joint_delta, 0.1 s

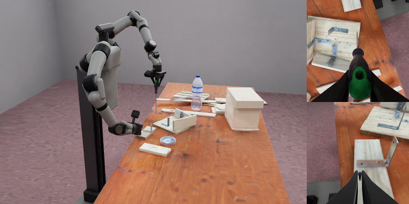R joints -39 57 -95 -83 30 -45 -24, 256 -91 57, 6 93 -36, 100 -7 -1, 5. L joints -121 49 -113 -122 35 26 -51, 294 118 283, 0 0 -100, -95 30 0, 24. Camera 923 -1647 847, -33 88 -34, 94 35 0

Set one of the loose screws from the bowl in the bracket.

R500500503502497496500495 L500500500500500500500489
